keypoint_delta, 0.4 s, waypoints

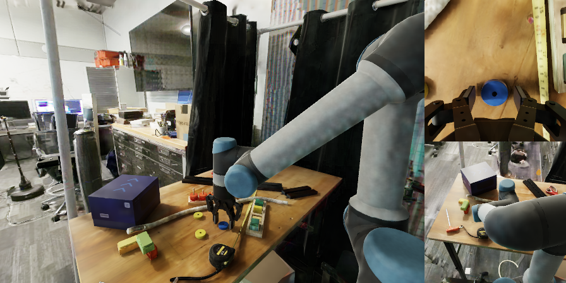R 36 440 591, -1 100 0, 86 0 -51, 51. Camera 461, 0 24 97, 100 1 0

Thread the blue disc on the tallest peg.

R495479506544500474457499526
